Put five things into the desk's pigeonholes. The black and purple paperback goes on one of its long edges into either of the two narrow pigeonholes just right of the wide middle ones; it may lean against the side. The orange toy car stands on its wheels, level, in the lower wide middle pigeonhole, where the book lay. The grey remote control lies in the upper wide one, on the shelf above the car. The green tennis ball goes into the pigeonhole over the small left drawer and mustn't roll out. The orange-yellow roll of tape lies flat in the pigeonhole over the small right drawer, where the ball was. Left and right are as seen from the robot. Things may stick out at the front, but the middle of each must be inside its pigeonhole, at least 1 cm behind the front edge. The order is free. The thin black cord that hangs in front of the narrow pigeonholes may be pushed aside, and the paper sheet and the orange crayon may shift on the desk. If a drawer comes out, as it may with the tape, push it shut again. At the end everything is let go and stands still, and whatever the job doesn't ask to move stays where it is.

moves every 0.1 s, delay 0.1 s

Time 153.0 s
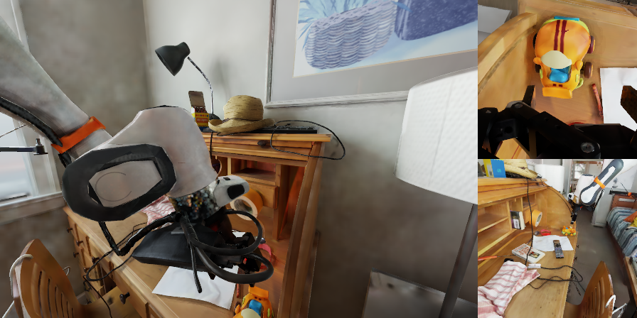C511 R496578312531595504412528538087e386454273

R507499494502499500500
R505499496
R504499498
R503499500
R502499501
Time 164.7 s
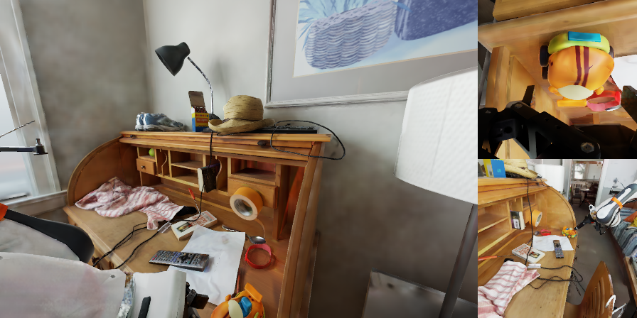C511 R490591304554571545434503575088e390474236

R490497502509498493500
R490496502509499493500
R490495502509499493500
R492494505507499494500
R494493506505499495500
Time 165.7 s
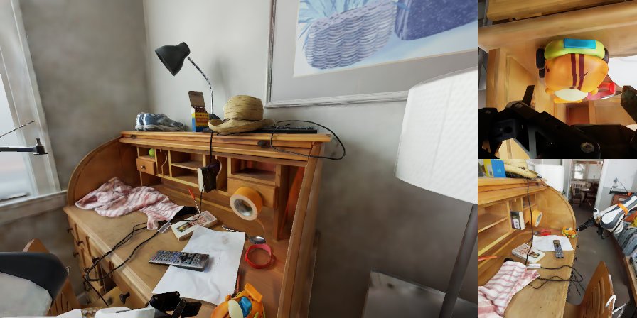C511 R487592303559562553433501574088e387484225

R496496502
R497499501
hold
hold
hold
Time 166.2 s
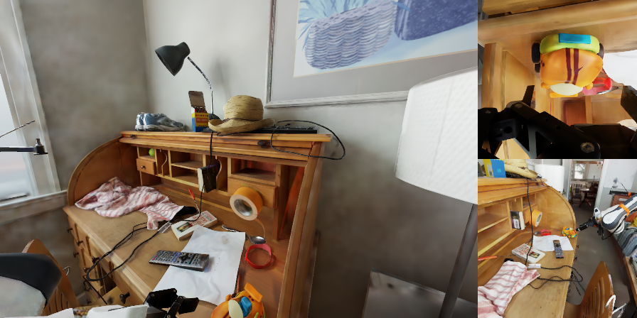C511 R486590303559560554432501573088e387485223

hold
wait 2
R503503501
R504507503
R509515507
R513522510
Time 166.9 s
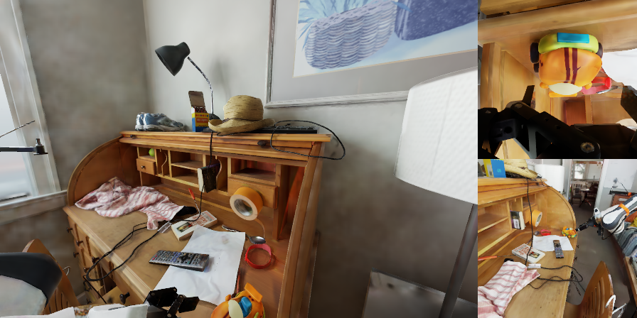C511 R486591304559560554432500573088e387485224

R514521508
R516521508
R517519507
R516516504
R516514503
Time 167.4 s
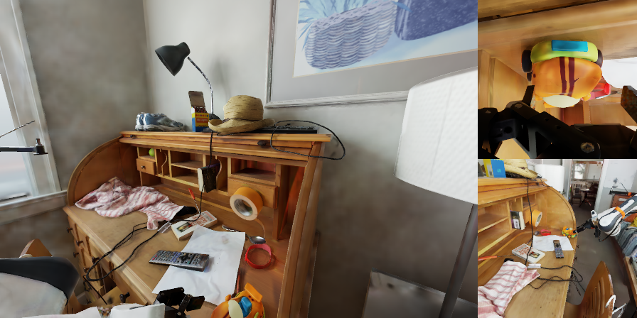C511 R488596308558560555431499573088e391489226

R515513503
R514512503
R512511501
R512511501
R512511501
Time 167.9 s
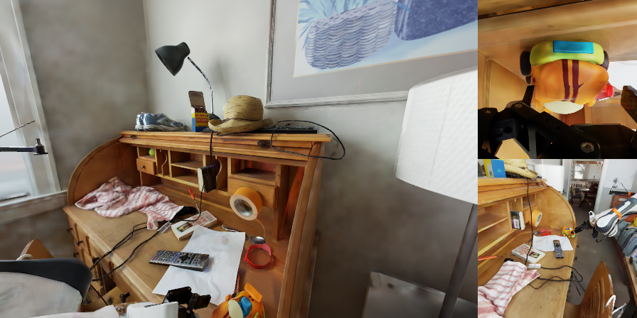C511 R491598310558559556431499573088e394492228

R511511501
R511511501
R510511500
R509510499
R507509498
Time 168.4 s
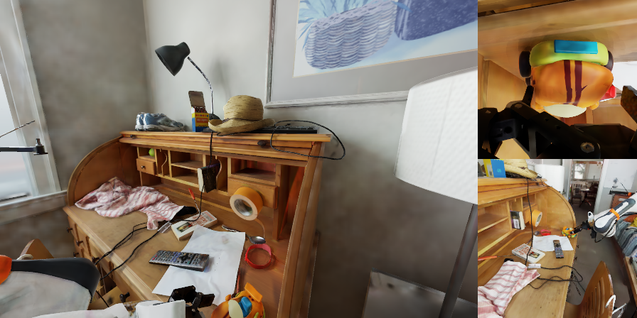C511 R493599312558559556431499573088e395494229

R506508497
R505508497
R505508497
R505507498
R504504499
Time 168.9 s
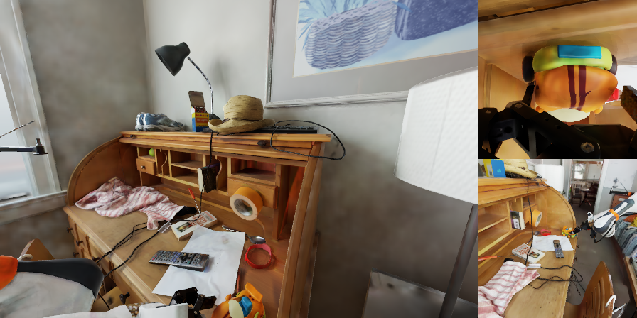C511 R494600311559560555432499574088e396494230

R502502500
hold
hold
hold
hold
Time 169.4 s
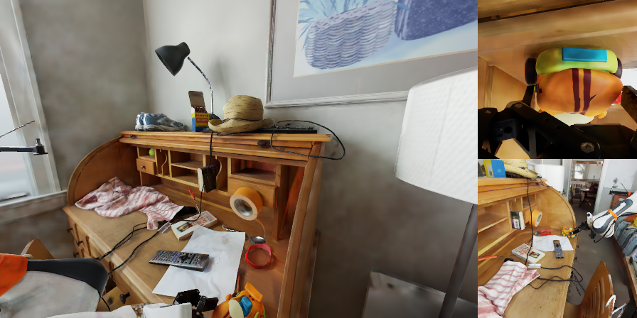C511 R495601311559560554432500574088e396495231

hold
hold
R499499499501500500460
R499499499501500500460
R499499499501500500460
R499500500500500501460
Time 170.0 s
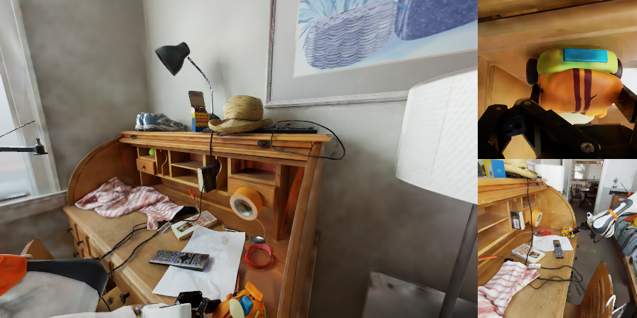C511 R495601311559560554432501574077e396495231

R499500500500500501460
R499500500500500501460
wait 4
R498497500
R497494500
R497491500
R496488500
R496488501
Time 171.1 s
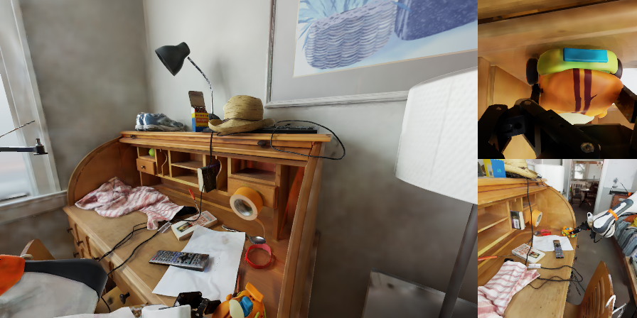C511 R495601311559560554433500574077e396495230

R497489501
R497491501
R497492501
R497492501
R497492501
R498493500
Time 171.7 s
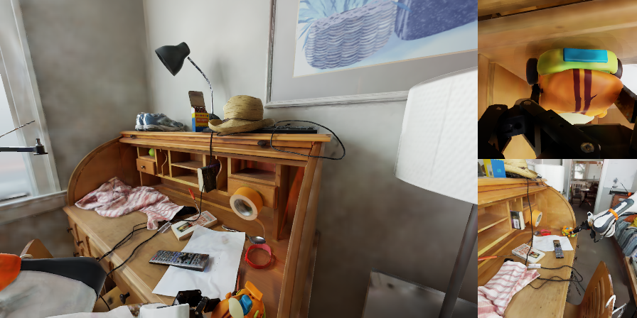C511 R494599311559560554433500574077e396494230

R498494500
R499497499
hold
hold
hold
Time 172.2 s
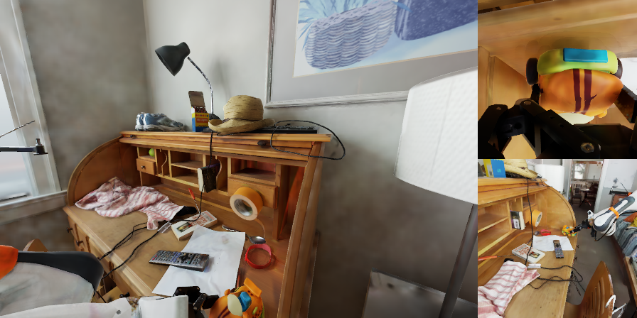C511 R494597311559561554432500574077e395491230

R501502500
R501502500
R501502500
R501502500
R501502500
R501502501
R501501501
R501501501
R501501502
R500496502
R498490502
R492476502
R487463503
R473453511498499501490
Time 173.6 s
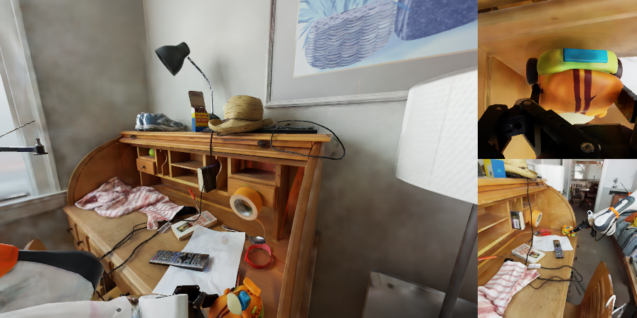C511 R493596311558560554432500574077e395489231

R461450516496497503490
R454457521495496505490
R451464522493496506490
R451472521493496507490
R461481514493497506490
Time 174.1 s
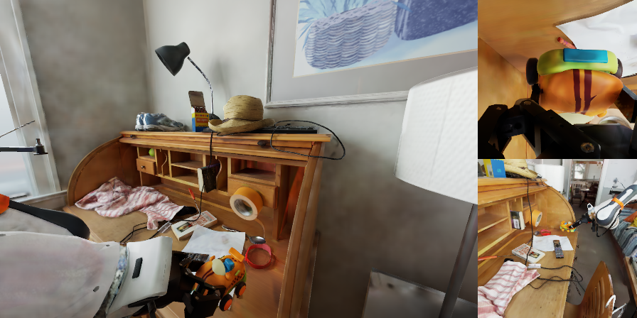C511 R483583320554563556429499571077e390474236

R464482515493497505490
R465482517493497505490
R462480522493497505490
R469483517494498504490
R469483519493498503490
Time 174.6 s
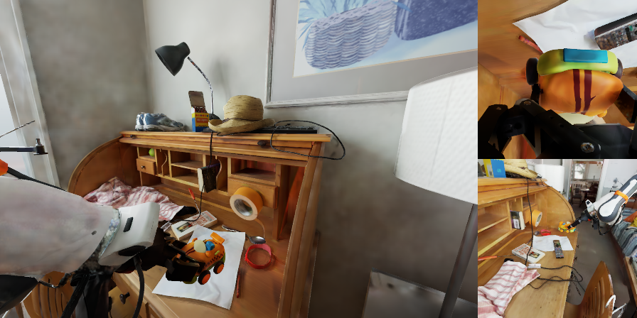C511 R470577329548569555426497568077e385461244

R468483520493498503490
R466482525493497503490
R472484519494498502490
R473485520494498501490
R473485522494499500490
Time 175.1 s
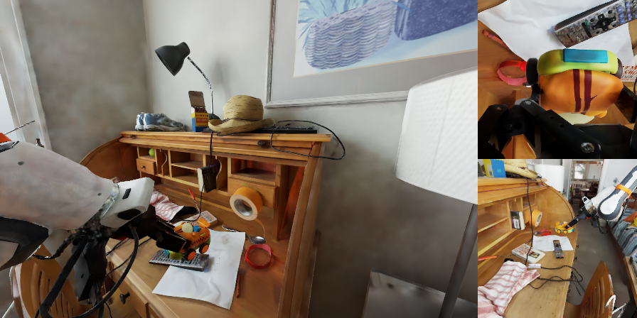C511 R459572339543573554424497565077e380452254

R470485527494498500490
R476486522495499500490
R476486524495499498490
R477486525495499498490
R474486530496499497490
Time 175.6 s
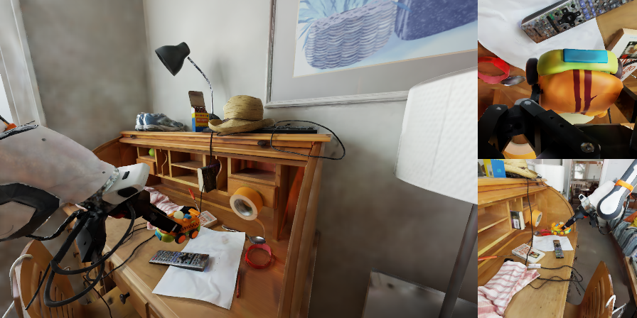C511 R449569349540575552422498563077e374446264

R480486525497500497490
R480486527497500496490
R480485529498500495490
R478485534499499495490
R482487526499499495490
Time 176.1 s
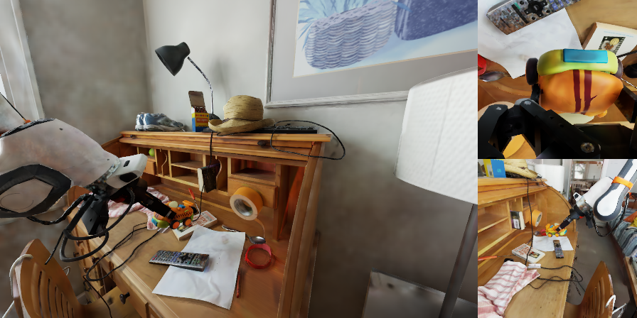C511 R440567361540576551421500561077e369442276

R483488527499500495490
R484488528500500495490
R482488534501500495490
R485489528500498495490
R487490531501498495490
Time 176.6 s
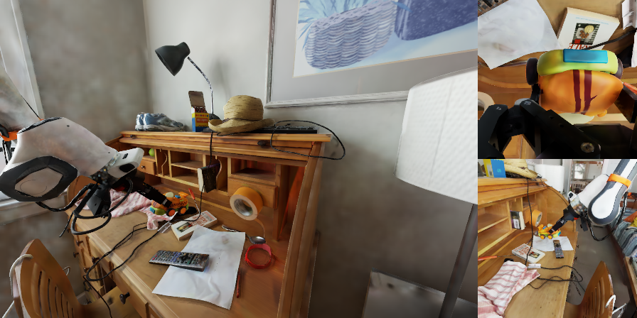C511 R432564373541575552421501561077e364440286

R489490533501498494490
R489491539502498494490
R491492534502498495490
R490495538503497496490
R491497540504497496490
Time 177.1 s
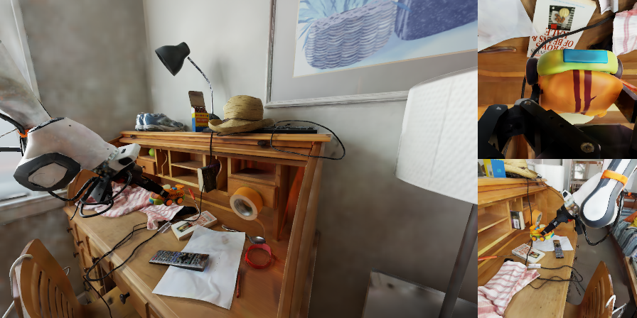C511 R425561385544572554421503561077e361440294

R491500545505497497490
R494502538504498497490
R493504540504498497490
R493504542505498497490
R492504545505498497490
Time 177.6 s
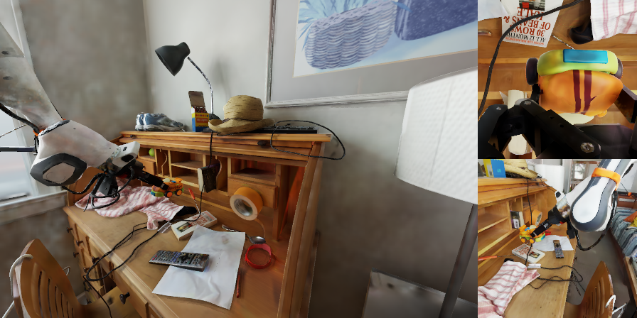C511 R419559398545568558420502560077e363443301

R494505540504498497490e516519526
R496505536503498497490e513518525
R498505531503499497490
R499504527503499497490
R500504524502499498490
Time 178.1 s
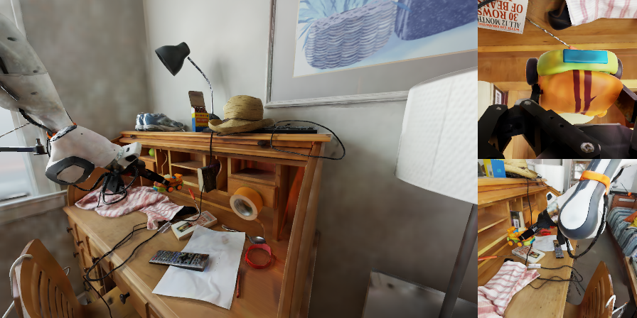C511 R414559411545563563419500558077e366447308

R501505520
R502504517501500498490
R504504513
R503504512501499497490e502508513
R503505512500499497490e501508513
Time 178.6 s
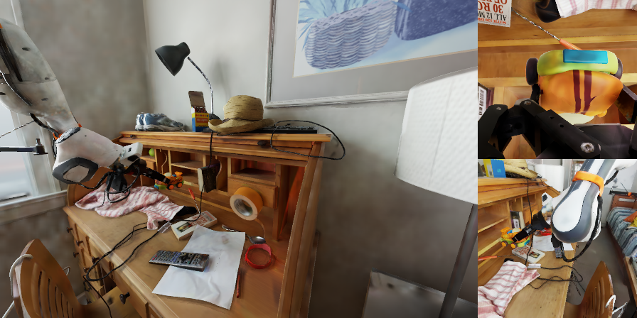C511 R412559416545562564419499558077e366450312

R502504513
R500502514
R501503511
R503504508
R504505505
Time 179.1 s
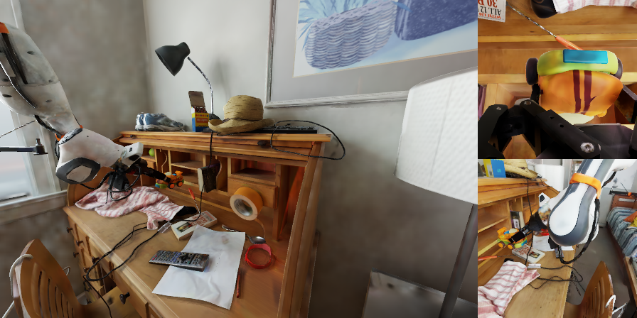C511 R412559419546561565418500557077e365450314

R504505504
R504505503
R504505503
R503504503
R503503502
R502502502
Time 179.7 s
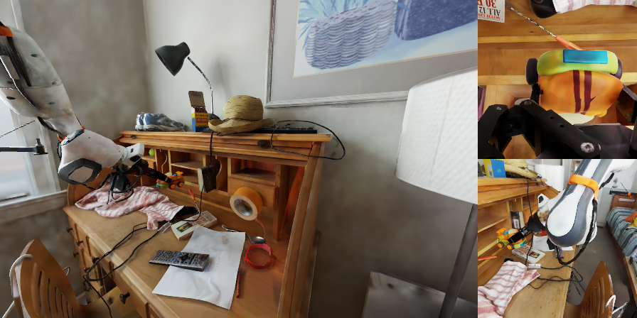C511 R412560420546561565419500558077e366451315

hold
hold
hold
hold
hold
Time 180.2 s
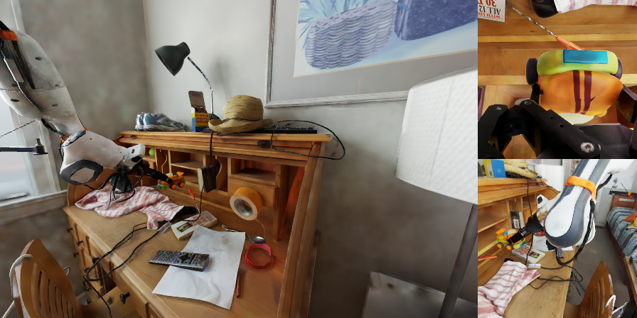C511 R413561421546561565418501558077e367452316

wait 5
R500499500
R501499502
R504499507
R507499512
R511500518
R514502523
R516505526
R517506528
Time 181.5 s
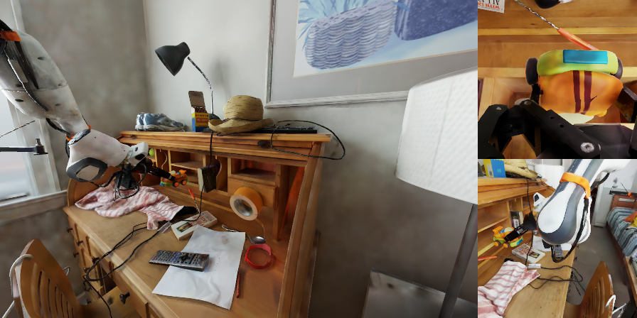C511 R416559424547560565419502558077e366453317

R517507529
R517507529
R517507529501499501490e500515518
R517507529e500515518
R516507528
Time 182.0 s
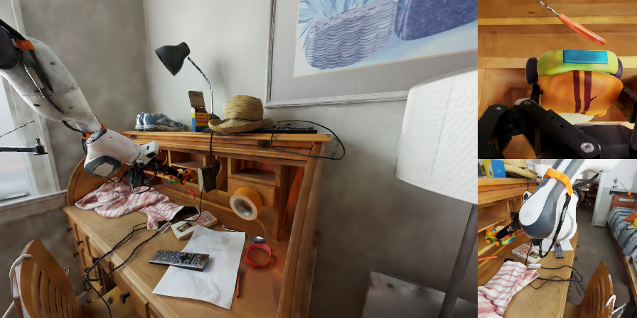C511 R421559433548560565419502558077e367457321

R514507528
R514507527
R514507524
R512508519
R511508516
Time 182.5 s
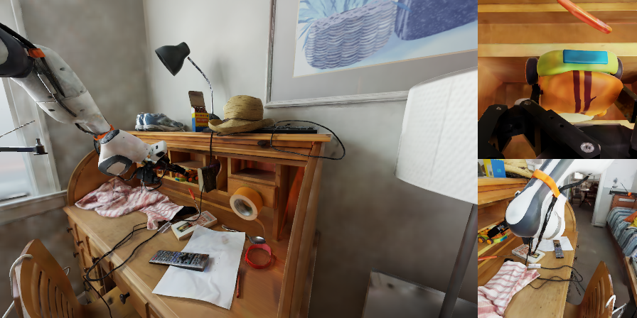C511 R426558440547559566418501558077e366460326

R509508514
R509508513
R508508513
R508508512
R508509512
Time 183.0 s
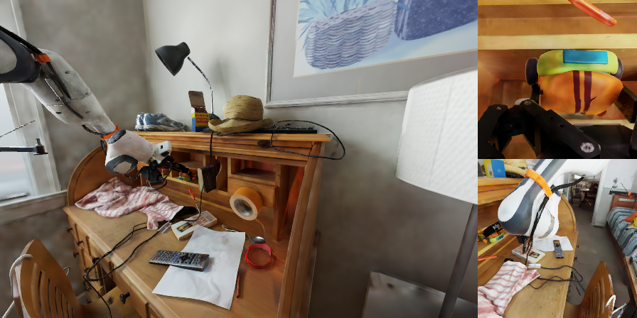C511 R429559444547559566419501558077e366462328

R508509511
R506509509
R504509506
R503509505
R502509503
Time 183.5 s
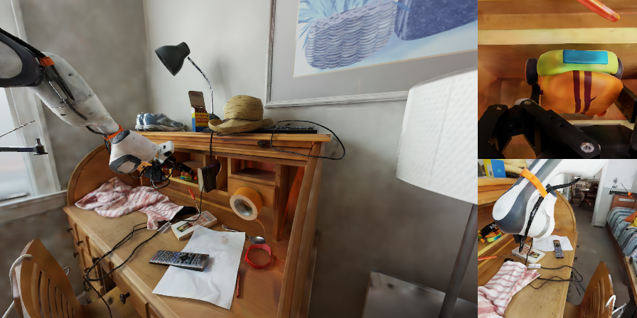C511 R430559447548558566419501558077e366464330

R502508503
R502508502
R502507502
R502505502
R501503501
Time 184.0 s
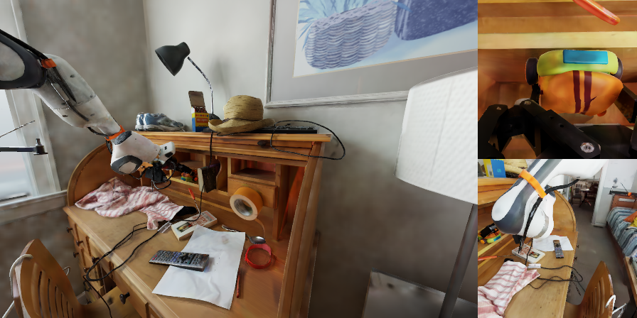C511 R431560447547559566418501558077e367465330

R500503500
R499503499
R499502498
R499502498
R499502498
R499502498
R499502498
R499502499
R499502499
R499502499499500500514
R499501499499500500511
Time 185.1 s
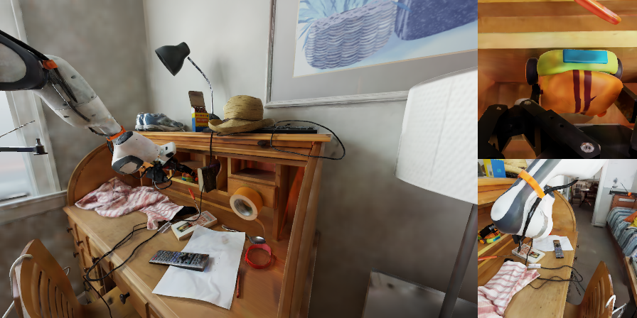C511 R431561448547559566418500558077e367465331

R499501499499500500511
R500499499500500500506
R500496500
R500496500
R500496500
R500496500
R500496500
R500496500
R500496500
R500496500
R500496500
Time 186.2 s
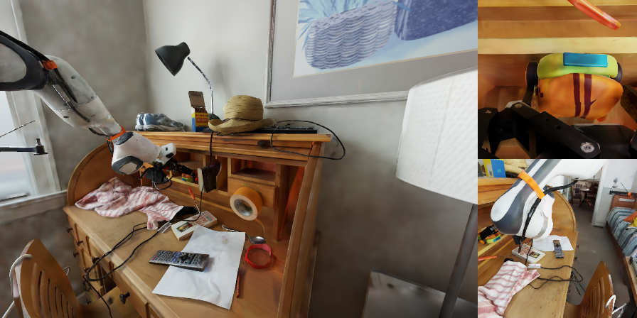C511 R431562447546560565418501557088e367465331

R500497500
hold
hold
hold
hold
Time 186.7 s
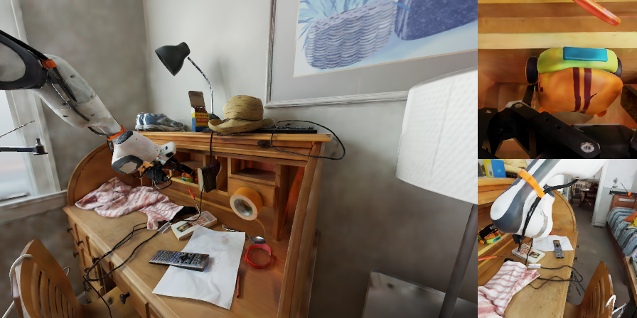C511 R431561448546560565418501557088e366465331

hold
R497500496
R495498493
R487493482
R479487471
R481488473
R478486467
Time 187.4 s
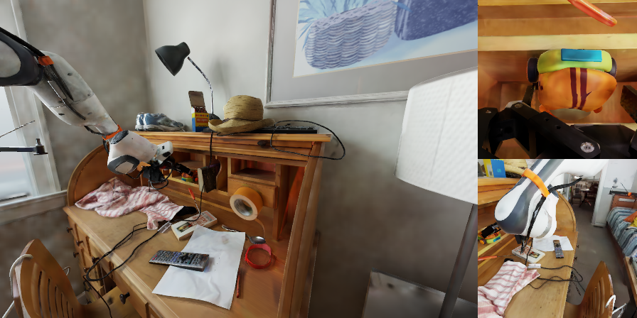C511 R428559444547559566419500558088e366462328

R476485463498501501500
R481489469
R482493465496504502500
R484497461494507503500
R488504456491513504500
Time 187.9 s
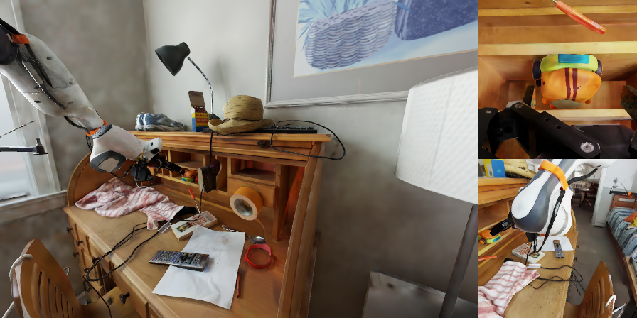C511 R422555434547561564420500560088e362455322

R490509455488516505500
R492511460488517505500
R492508476491512505500
R495509481491512505500e479506516
R499514478491515506500e491512518
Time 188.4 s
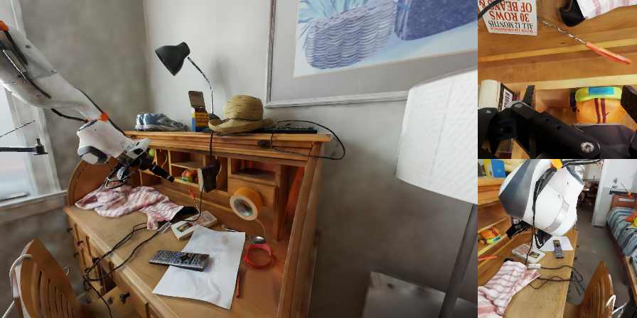C511 R419559416556570544434505575088e351451323

R501519473490518506500
R502522471490520504500
R502527469490521503500
R501526479492515502500
R500527477492516501500
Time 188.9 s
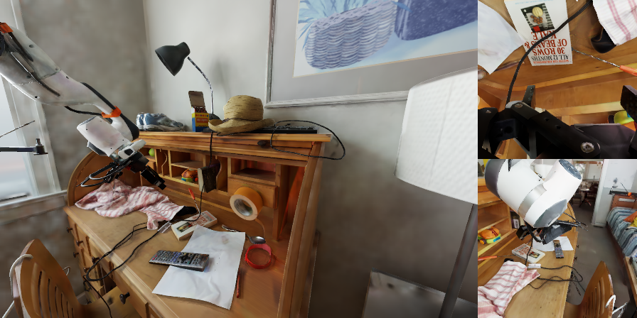C511 R419563402559578522454510588088e349453327

R499527473493518501500
R499522478494516501500e495520522
R499523475496517500500e491519522
R499523472498519499500
R497519477498516498500
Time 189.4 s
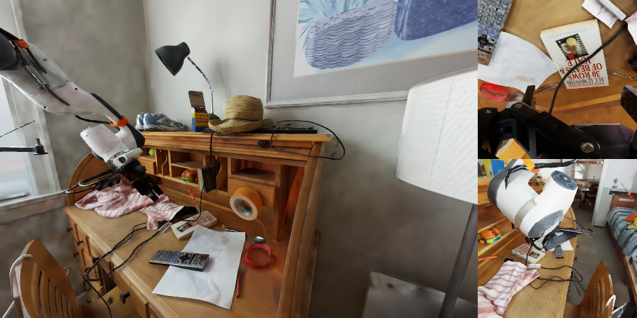C511 R419571390561579505472516595088e350457332

R495522473500517498481
R494524468502517498481
R494522469502516498483e481509514
R493523465504515497494e475507512
R492522469506514496500
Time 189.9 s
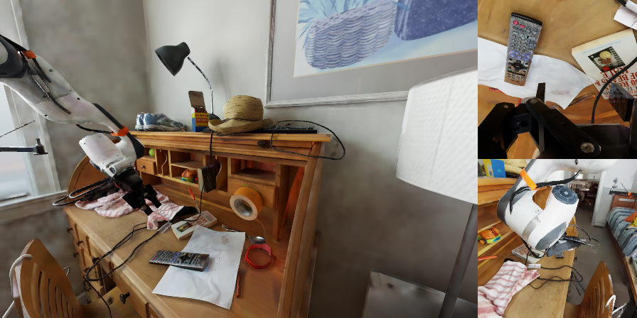C511 R420577378563578492494515599068e348460335

R491521471508513496500
R492517480506509497500
R495514485505506498500
R497512488505505498500
R499510490505504498500e478505507
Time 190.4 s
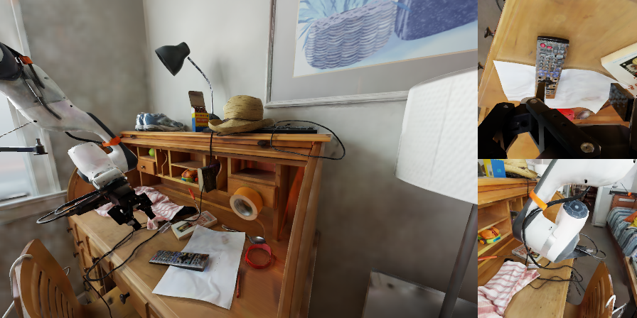C511 R418583367564576488510508599068e341461337

R499510492504503498500e477506508
R498509494503503498500
R495509496503502498500
R496509497503502498500
R497508497503502499500
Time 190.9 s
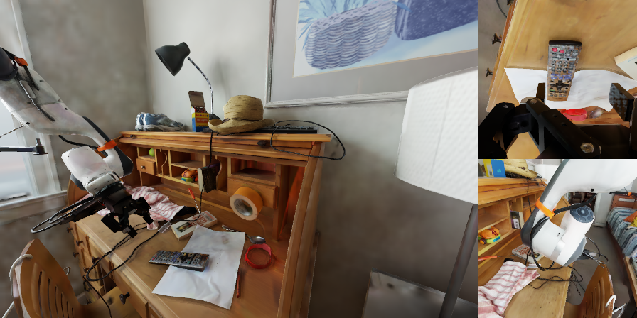C511 R418585362565575487516503599068e336462338

R498507498502502498500
R500506501e486507506
R500505504
R500504506
R499504507
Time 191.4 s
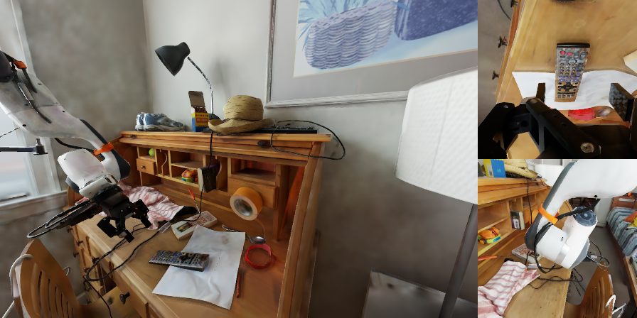C511 R418587359566574486519501598068e334462339

R498503507
R498503507
R498503506
R499503505
R500502503
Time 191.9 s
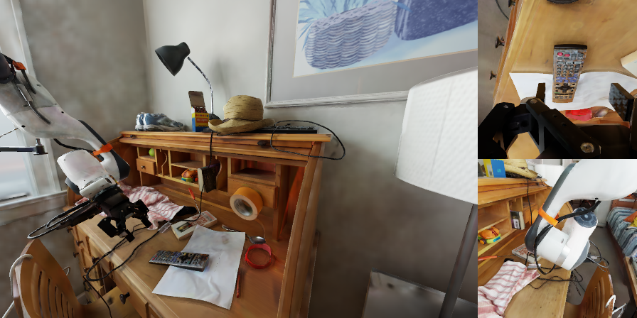C511 R417587360566574487518501598068e332463340

R501501502
R502500502
R502499502
hold
hold
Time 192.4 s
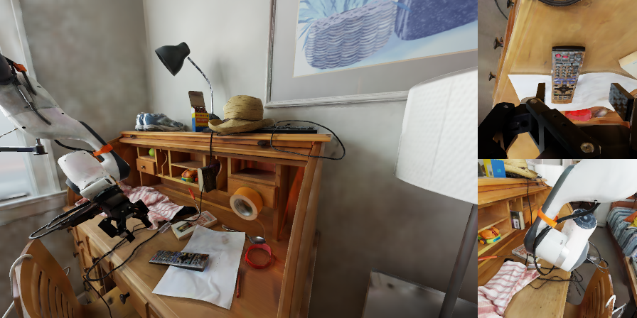C511 R417588361566574487518500598068e331464340

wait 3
R502502498
R504505498
R509511497
R515518496500499499500
R521524495
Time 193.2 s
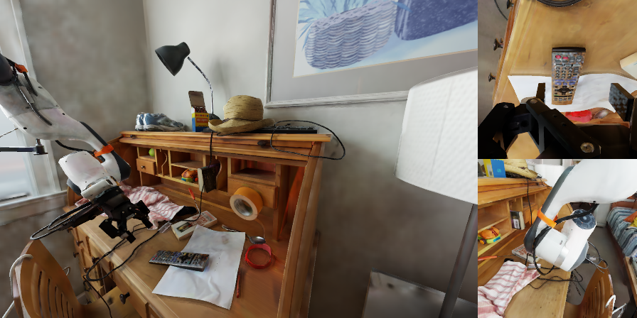C511 R418589360566574487519500598068e332465341

R526529495499499497500
R525530496499499496500
R523529498499498496500
R516520500499498496500
R513516501500498497500
